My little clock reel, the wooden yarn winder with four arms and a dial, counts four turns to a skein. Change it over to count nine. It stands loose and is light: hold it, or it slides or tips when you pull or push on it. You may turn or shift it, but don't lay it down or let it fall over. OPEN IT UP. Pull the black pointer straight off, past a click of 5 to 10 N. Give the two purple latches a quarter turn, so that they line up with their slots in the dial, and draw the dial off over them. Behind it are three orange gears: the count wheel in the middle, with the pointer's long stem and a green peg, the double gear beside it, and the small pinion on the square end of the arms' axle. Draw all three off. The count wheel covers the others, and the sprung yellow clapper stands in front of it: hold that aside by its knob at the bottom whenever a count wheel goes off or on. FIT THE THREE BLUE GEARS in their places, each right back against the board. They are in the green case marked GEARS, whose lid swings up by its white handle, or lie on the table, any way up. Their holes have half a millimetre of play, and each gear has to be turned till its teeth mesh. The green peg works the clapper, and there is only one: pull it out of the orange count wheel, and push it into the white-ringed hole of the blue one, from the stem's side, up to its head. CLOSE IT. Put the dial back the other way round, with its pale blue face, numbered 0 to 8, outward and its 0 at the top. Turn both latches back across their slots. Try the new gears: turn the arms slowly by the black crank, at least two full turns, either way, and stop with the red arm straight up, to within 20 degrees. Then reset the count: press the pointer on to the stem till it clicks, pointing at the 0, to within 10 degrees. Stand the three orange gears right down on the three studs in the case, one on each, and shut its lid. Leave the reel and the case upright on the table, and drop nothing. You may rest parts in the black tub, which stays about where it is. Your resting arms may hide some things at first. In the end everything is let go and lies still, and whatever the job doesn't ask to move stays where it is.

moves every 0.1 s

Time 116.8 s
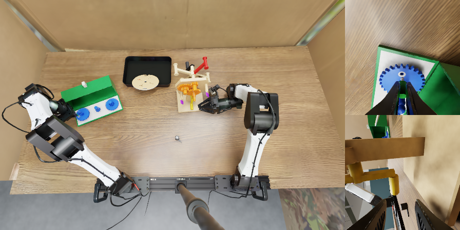C571 R532712332404525492525597501033 L377711323511599509438500578009

L501502499
hold
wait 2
L501502500
L501504500500500499500
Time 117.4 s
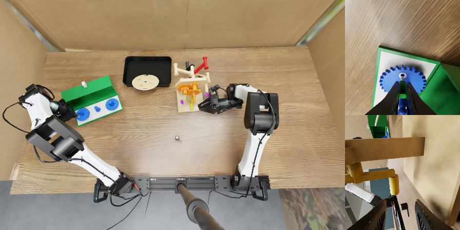C571 R532712332404525492525597501033 L377712323512599509438500579009

L501506499
L501507499499500498500
L502508498
L502509499498500498500
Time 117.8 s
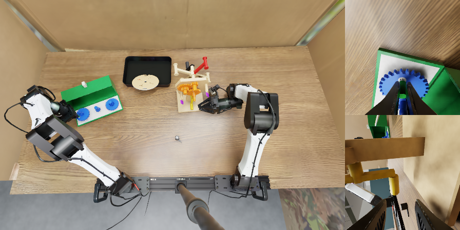C571 R532712332404525492525597501033 L377714323513599508438502579009

L502506499
L501509499
L501509499500500501500
L501509499
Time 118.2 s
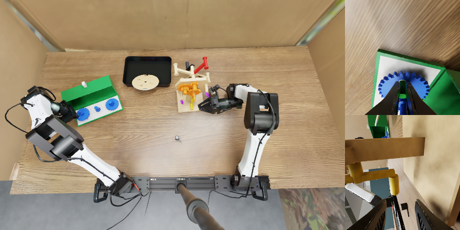C571 R532712332404525492525597501033 L377715322513599509438501578009

L502509498
L502509499
L502509499
L502509499
L502509499
L502509498
L502509498
L503509498
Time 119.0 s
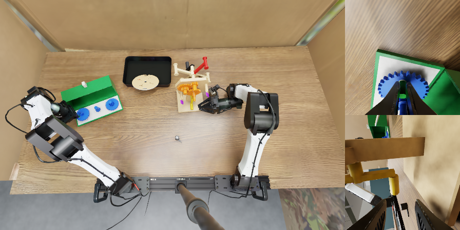C571 R532712332404525492525597501033 L377715323513599510438500578009

R493497501501499502500 L502504499499500500514
R486494502502499504500 L501500500500500500509
R480496500501499504500
R477497498498500504500 L500497500
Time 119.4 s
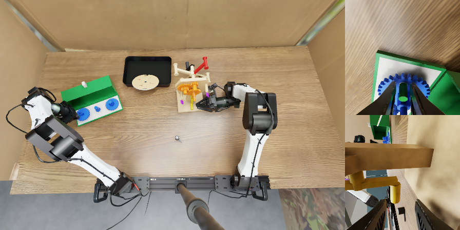C571 R528712334404526492525596511033 L377716322513599510438500578018

R478498493493501503500 L494490503501500503500
R480501489489502503500 L489483507503500505500
R482502488487502502500 L488474506503500505500
R485502488485502502500 L487466506503500505500
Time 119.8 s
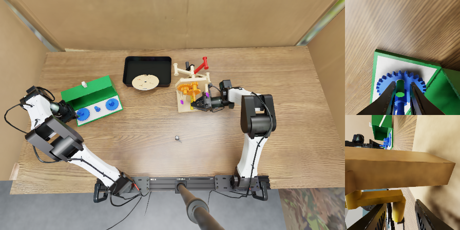C571 R522713334403525493524596514033 L376713323513599511438500578018

R490501489486501502500 L489463503503500504500
R494501490488501502500 L489462503503500504500
R496500491491500502492 L495462498501501502500
R497501491492500502492 L499461496500501502500
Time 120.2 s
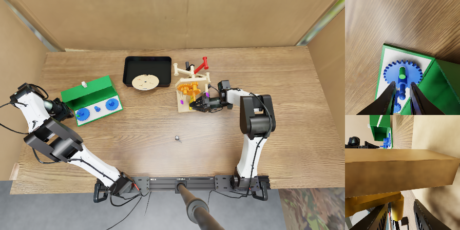C571 R521713334403525493524597508028 L376705321514599509438502578018

R497500492494500502484 L505468499500505506500
R497500493494500502484 L508472504500508512500
R501500493495500502487 L515471506500513517520
R506501494497500501489 L523469506499516521520
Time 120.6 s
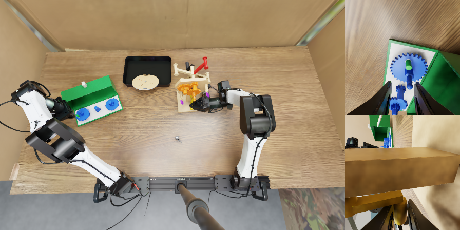C571 R521712333403524492524597505015 L378703321511599506442501581028

R510500496498500501490 L525470504499518523509
R513498500500500502494 L524473500498518523500
R514496504501500502494 L522477498498518524500
R514496506503500503494 L521479498498518524500
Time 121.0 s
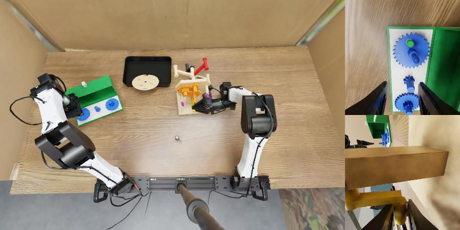C571 R524711330404526490526597500015 L389699323494600506460492591037

R512495508504501504490 L521480498499517524500
R511495508505501505490 L521480498499517525500
R508494508504501505490 L521481499500517525500
R507494508504500505490 L520481499501517525500
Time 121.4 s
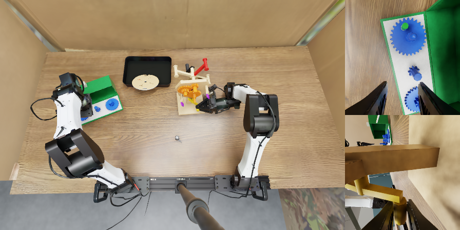C571 R528709331404526490526596501015 L399699324473596510484485598037

R504496508504500505490 L520481499502517524500
R501498508504500504490 L520482499502517524500
R499500508504501504490 L521482500502517524500
R499499508502501504490 L521483500503517524500
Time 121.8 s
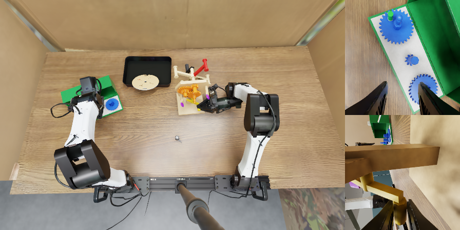C571 R529709331404526490526596502015 L408699325458588520507481598037

R499498507501501504490 L522483501504517524500
R499499508502501504490 L523482501504517524500
R499498507502501504490 L524482501505516523500
R499498506501501504490 L525482501505516523500
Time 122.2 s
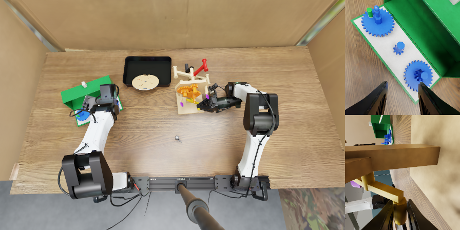C571 R529709332404525490525597503015 L418699327448578535531479593037

R500498504500501503490 L526482500506516523500
R500498503 L528482500507516522500
R500499502 L529481500507516522500
L530481500507515522500
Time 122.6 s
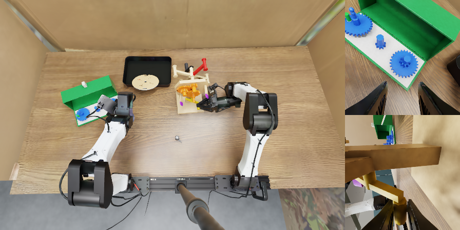C571 R529709332403523491523597503015 L430698329444564553553479582037

L533480499508515521500
L535480498509515521500
L536479496509515520500
L536479495509514519500
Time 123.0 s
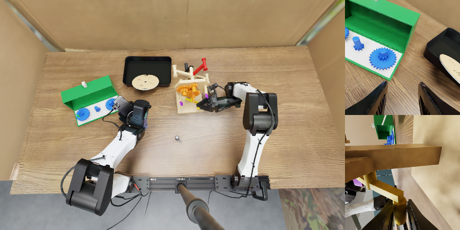C571 R529709333403523491522597503015 L444697330448549570572482567037

L524481494506509515500
L524481494507508514500
L529479494509509513500
L529482494508509512500
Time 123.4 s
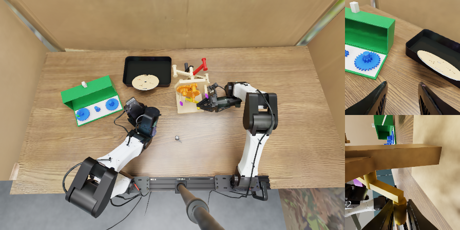C571 R529709333403523491522597503015 L456694330454537581583485554037

L529484492506508512500
L532485491506508512500
L535487491507509512500
L535488490506509512500
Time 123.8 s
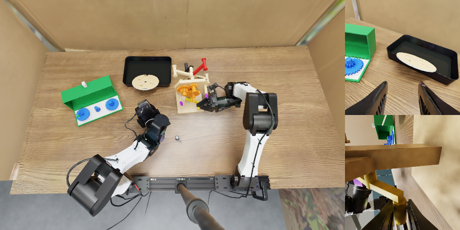C571 R529709333403523491522597503015 L468690328463526589590487541037

L535490489505508512500
L537489489506508511500
L525492491504504509500
L524493490503504509500
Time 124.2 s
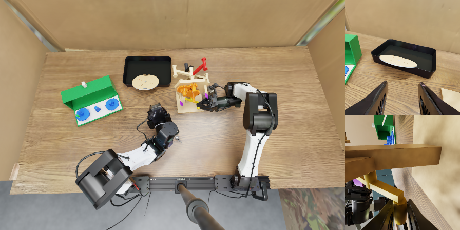C571 R529709333403523491522597503015 L480688326472518594595492530037

L530490491504505507500
L539488490505507506500
L529489493504504505500
L531486496505503503500
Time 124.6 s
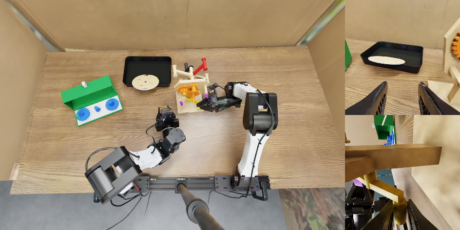C571 R529709333403523491522597503015 L490688323479514597598497521037

L537483497507503501500
L546483496507505501500
L534486497505503502500
L533487499504502501500
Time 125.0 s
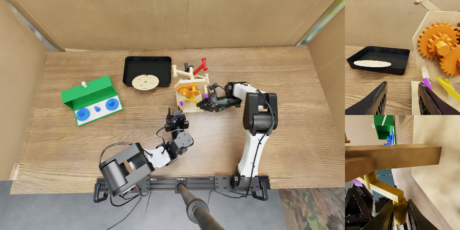C571 R529709333403523491522597503015 L502687322486508599599498515037

L537487500505502500500
L545487500505504499500
L535489499504503500500
L530490501503502499500
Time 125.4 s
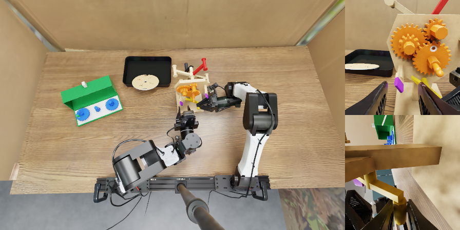C571 R529709333403523491522597503015 L513686323490505599600498510037

L528491502503501498500
L528491503503501497500
L525491502503501497500
L521490501503501497500
